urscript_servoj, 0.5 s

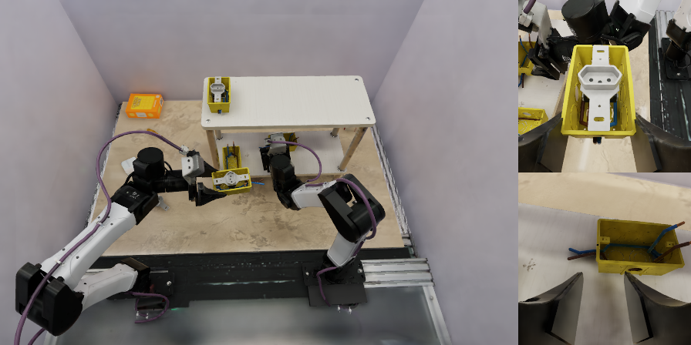R joints 32 96 37 46 28 -1, 412 -143 121, 97 5 -22, 8 -99 13, 45. L joints -29 62 47 -1 52 14, 214 37 269, 13 -98 -18, -99 -13 0, 60. Camera -166 -26 983, 50 -6 -87, -7 -100 3
servoj([0.5590, 1.6841, 0.6399, 0.8077, 0.4931, -0.0226]) # right
rq_move(122) # right
servoj([-0.5093, 1.0820, 0.8133, -0.0170, 0.9040, 0.2426]) # left
rq_move(78) # left

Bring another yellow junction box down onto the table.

servoj([0.5506, 1.6820, 0.6437, 0.8750, 0.4633, -0.0439]) # right
rq_move(120) # right
servoj([-0.5609, 1.1109, 1.1561, -0.3228, 0.7513, 0.1762]) # left
rq_move(200) # left
